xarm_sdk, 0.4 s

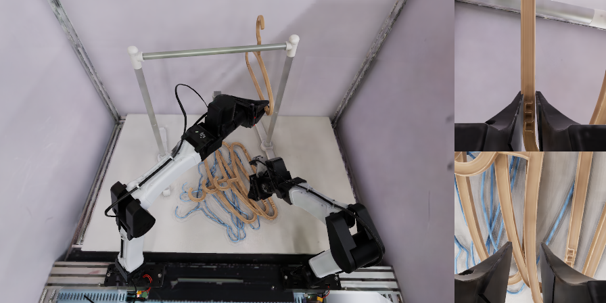R 296 -114 72, 39 53 -76, 52 -80 -29, 30. L 431 -120 429, 79 -60 -14, 19 3 98, 12. Camera -116 -4 958, 57 0 -82, 1 -100 1
right.set_servo_cartesian([296.1, -114.2, 72.3, -158.9, -35.8, 20.2])
right.set_gripper_position(292)
left.set_servo_cartesian([431.0, -119.6, 429.2, 98.0, 7.7, 54.1])
left.set_gripper_position(119)

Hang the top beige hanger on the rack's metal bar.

right.set_servo_cartesian([293.2, -115.5, 70.3, -158.9, -35.5, 20.3])
right.set_gripper_position(290)
left.set_servo_cartesian([431.0, -119.6, 429.3, 98.0, 7.7, 54.1])
left.set_gripper_position(0)
